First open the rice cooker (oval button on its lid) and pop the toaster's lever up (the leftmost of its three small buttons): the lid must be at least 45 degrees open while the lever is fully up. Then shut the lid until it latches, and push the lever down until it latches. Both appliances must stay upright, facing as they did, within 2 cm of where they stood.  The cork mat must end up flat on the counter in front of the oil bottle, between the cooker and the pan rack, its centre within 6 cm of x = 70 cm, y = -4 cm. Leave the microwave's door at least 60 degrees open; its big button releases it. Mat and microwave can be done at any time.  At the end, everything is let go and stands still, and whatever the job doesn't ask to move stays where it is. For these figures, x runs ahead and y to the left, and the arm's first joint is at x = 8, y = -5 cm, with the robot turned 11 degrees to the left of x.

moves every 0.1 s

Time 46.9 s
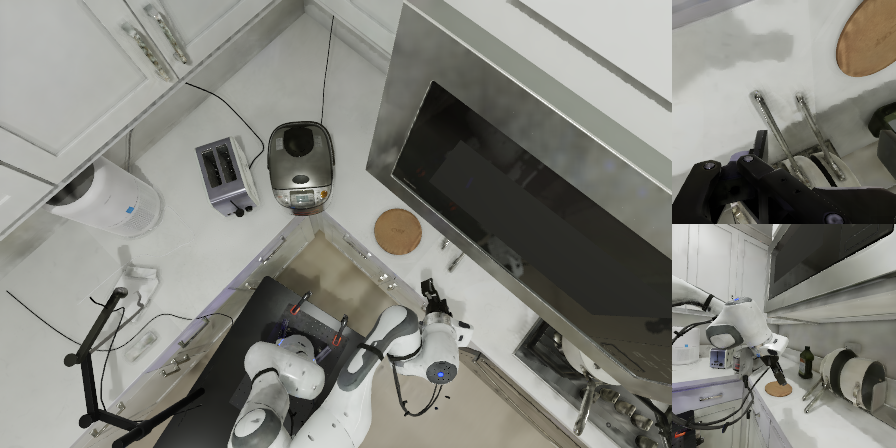C577 R584776262524577559442462572082e467704168

R500443459522488480500
R503442462523489480500
R505442465523489480500
R507441469523488480500
R510438472524488480500
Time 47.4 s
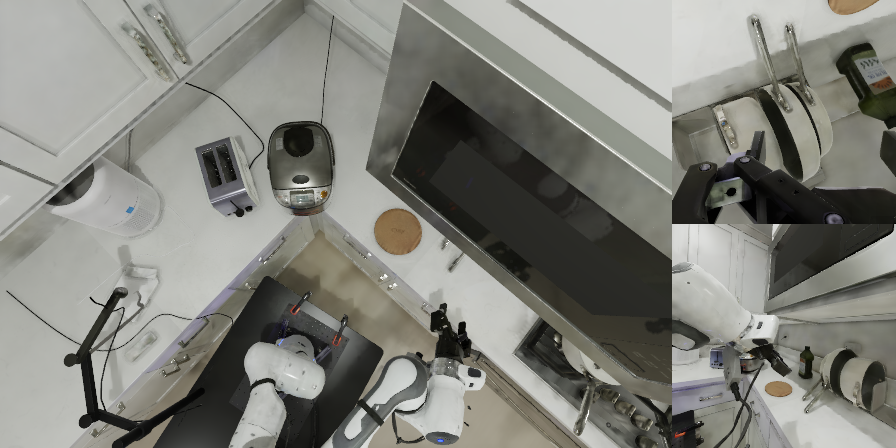C577 R590756245533553578428461557085e461718146

R513437474524488480500
R514436474524487481500
R515436474524487481500
R516435473524487481500
R517435473524487480500
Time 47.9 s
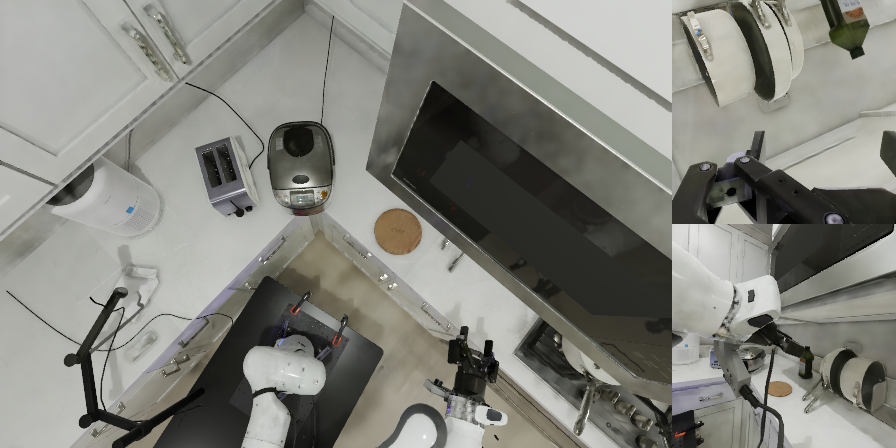C577 R598734233534524591416465540085e467736132

R518434473524487480500
R519433474524488480500
R520432474525488480500
R521430476524488480500
R522429477524489479500
